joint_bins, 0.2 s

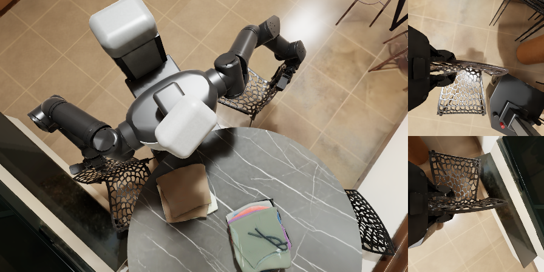R joints 79 -26 -16 -111 -118 -16 -31, -127 -522 -73, -4 -31 -95, -99 16 -1, 24. L joints 52 52 28 -61 -14 -25 -50, 30 650 -66, 5 -13 -99, -89 -45 1, 24. Camera 240 -35 1203, -15 10 -98, 55 84 0

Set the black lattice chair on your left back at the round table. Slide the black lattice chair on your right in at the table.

128 124 125 122 126 127 117 0 141 123 138 116 128 130 129 0
